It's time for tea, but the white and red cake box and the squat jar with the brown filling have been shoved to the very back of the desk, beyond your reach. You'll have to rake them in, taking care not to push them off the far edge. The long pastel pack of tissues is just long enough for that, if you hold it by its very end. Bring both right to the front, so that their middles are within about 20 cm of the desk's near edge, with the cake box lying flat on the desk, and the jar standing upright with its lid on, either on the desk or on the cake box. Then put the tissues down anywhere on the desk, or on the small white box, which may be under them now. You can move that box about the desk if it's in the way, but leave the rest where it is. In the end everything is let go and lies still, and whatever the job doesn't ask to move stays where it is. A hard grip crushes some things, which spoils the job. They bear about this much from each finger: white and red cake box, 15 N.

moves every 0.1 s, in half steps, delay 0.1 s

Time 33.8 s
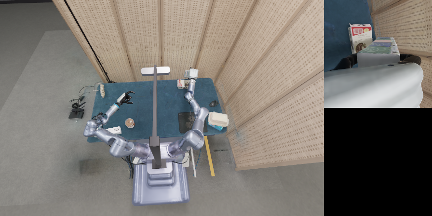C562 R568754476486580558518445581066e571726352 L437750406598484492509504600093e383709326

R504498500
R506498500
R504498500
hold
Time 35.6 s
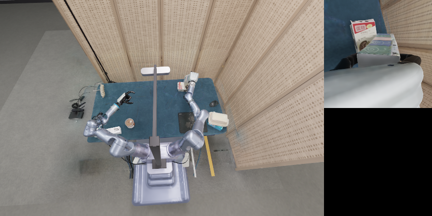C562 R571761470485587547529458586066e573729349 L437750406598484492509504600093e383709326

R508494460480518531490
R505498448486520527490
R498506436495518522490
R494508430501518518490
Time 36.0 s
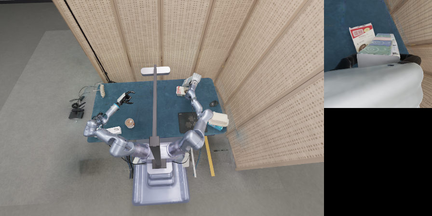C562 R573759460475587542547473584066e577727347 L437750406598484492509504600094e383709326

R493510444501514512490
R491510445503512510490e511520479
R488510437505514512490e510524475
R487512445501512510490
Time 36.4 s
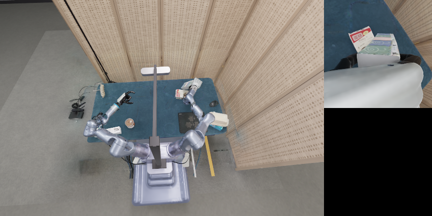C562 R571761447472584547558475578066e580732342 L437750406598484492509504600094e383709326

R483514445503512510490
R478512437505512510490
R479514447504510508490
R481514449505506510490
